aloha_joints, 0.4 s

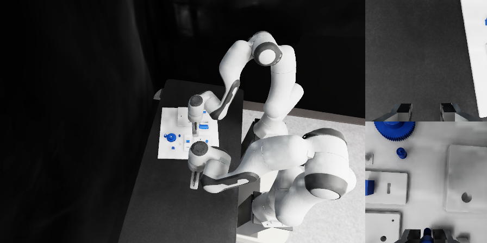R joints -39 26 45 -140 -46 150 77, 457 -162 80, 0 -6 -100, 21 -98 5, 11. L joints -6 -10 -4 -154 -2 143 36, 401 177 200, 0 0 -100, 0 -100 0, 27. Camera 400 562 1298, 10 -52 -85, -98 -18 0
[-0.110, -0.178, -0.073, -2.681, -0.027, 2.498, 0.628, 0.35, -0.687, 0.450, 0.788, -2.441, -0.798, 2.619, 1.351, 0.15]

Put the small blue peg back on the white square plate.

[-0.110, -0.178, -0.073, -2.681, -0.027, 2.498, 0.628, 0.34, -0.729, 0.629, 0.728, -2.141, -0.672, 2.442, 1.227, 0.00]
